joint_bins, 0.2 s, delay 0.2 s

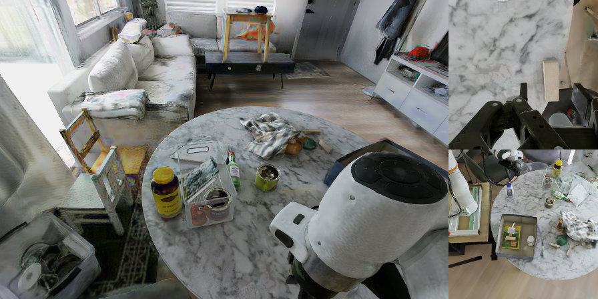R joints 31 0 2 -146 -1 148 -17, 380 257 120, 1 1 -100, -78 63 0, 53. Camera 369 472 601, 59 -50 -63, -62 -78 5

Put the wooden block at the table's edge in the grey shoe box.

129 134 129 132 127 130 127 154
